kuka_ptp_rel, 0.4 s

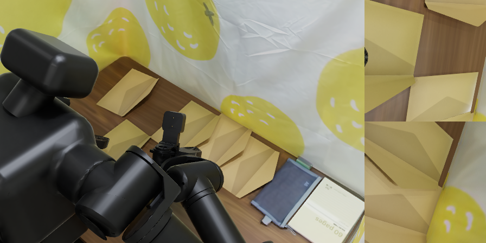R joints -8 -57 40 -147 -79 40 -63, 362 -114 91, 70 20 -68, 36 -93 10, 0. L joints 52 48 -18 -157 48 19 51, 240 124 68, 71 -17 -68, -3 -98 22, 0. Camera -218 -544 1056, 51 41 -76, 63 -78 0

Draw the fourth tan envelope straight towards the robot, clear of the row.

R: PTP_REL {A1 -4.96, A2 5.16, A3 -0.25, A4 8.68, A5 -0.60, A6 1.29, A7 2.78}
L: PTP_REL {A1 -1.31, A2 -0.75, A3 -0.40, A4 2.48, A5 -0.15, A6 -0.37, A7 -1.55}
